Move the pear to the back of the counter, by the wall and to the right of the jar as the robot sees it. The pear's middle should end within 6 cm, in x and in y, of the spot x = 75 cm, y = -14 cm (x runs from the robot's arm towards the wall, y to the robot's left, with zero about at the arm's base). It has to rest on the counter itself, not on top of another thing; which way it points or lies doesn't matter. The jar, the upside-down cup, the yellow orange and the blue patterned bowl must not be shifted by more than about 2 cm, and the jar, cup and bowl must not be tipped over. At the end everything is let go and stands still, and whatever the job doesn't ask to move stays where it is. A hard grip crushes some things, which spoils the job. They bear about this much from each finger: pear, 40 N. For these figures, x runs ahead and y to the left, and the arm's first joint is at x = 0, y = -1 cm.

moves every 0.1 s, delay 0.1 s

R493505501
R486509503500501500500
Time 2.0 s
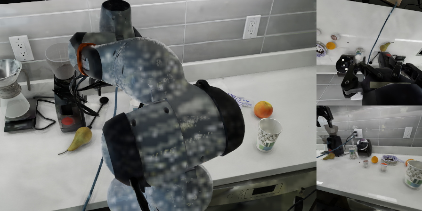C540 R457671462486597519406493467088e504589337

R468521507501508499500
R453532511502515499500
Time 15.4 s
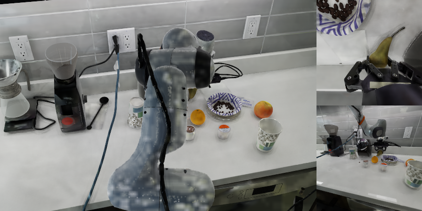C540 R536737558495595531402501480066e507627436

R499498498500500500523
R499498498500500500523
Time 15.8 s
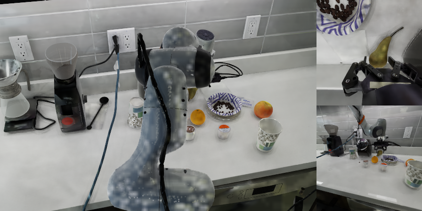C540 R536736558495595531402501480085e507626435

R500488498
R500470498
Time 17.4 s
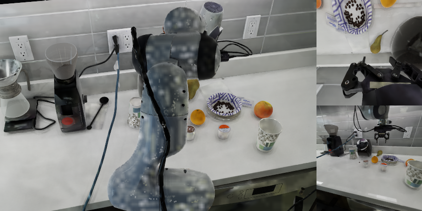C540 R539704551494595531402501481088e507608422

R501503501
R501502502
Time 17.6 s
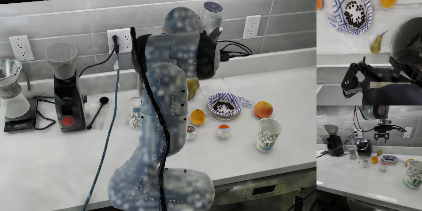C540 R539704550495595530402501481088e507608422

R501502502
R501502503
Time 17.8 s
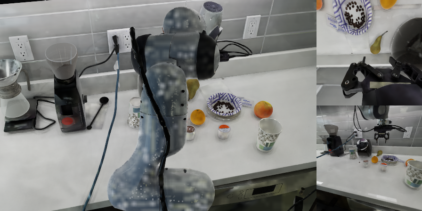C540 R539704550495595530402501480088e507608422

R501502503
R501502503
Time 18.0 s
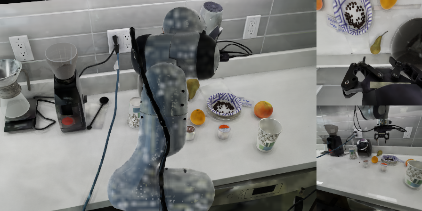C540 R539705550495595530402501481088e507608422

R501501504
R501499504
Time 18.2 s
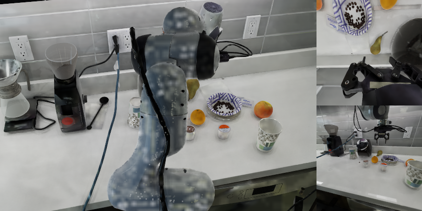C540 R539705550495595530402501480088e507608422

R500499503
R500499502
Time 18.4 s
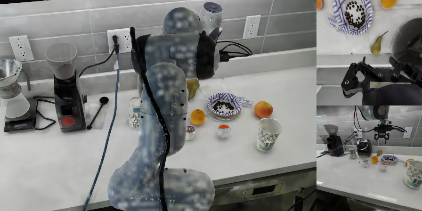C540 R539705550495595530402501480088e507609422

hold
hold
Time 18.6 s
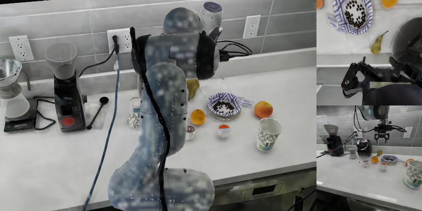C540 R539705551495595530402501480088e507609422

hold
hold
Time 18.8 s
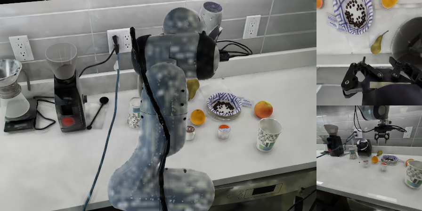C540 R539705551495595530402501480088e507609422

hold
hold
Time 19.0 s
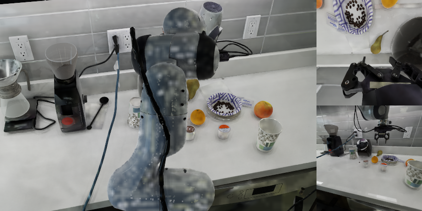C540 R539705551495595530402501480088e507609422

hold
hold
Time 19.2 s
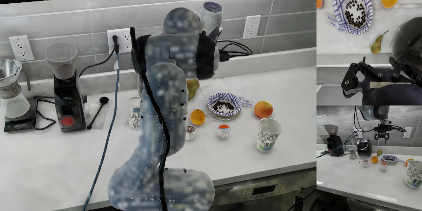C540 R539705551495595530402501480088e507609422

hold
hold
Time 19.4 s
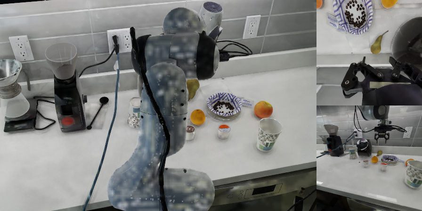C540 R539705551495595530402501480088e507609422

hold
hold
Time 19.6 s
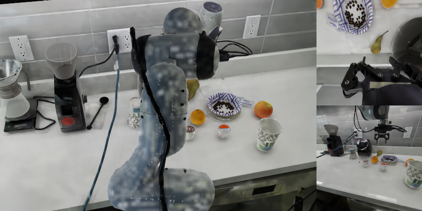C540 R539705551495595530402501480088e507609422

hold
hold
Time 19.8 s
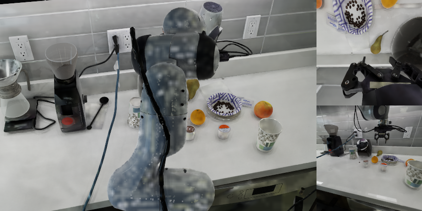C540 R539705551495595530402501480088e507609422

done
